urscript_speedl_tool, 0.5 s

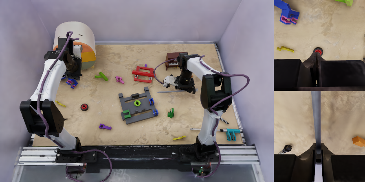R 303 916 517, 7 99 -10, -3 10 99, 9. L -298 783 517, -1 91 41, 100 1 1, 0. Camera 966, 0 87 49, 100 0 0

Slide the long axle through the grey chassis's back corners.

speedl(in_tool([0.003, 0.004, 0.005, -0.01, 0.01, -0.02]), a=5) # right
rq_move(255) # right
speedl(in_tool([0.000, 0.000, 0.000, 0.00, 0.00, 0.00]), a=5) # left
rq_move(255) # left
